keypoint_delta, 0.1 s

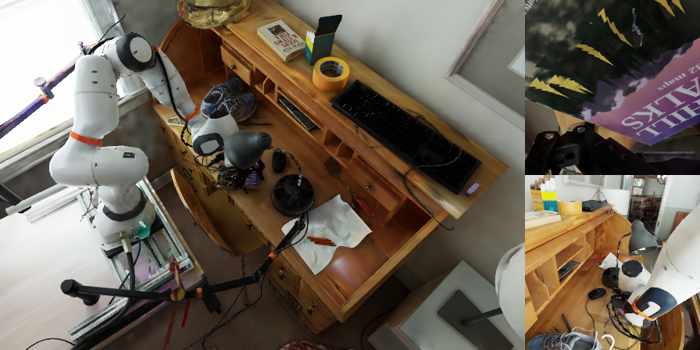R -32 1258 677, 36 85 -38, 72 1 70, 89. Camera 1446, 0 86 50, 100 0 0

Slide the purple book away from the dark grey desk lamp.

R463496518526503510497501524
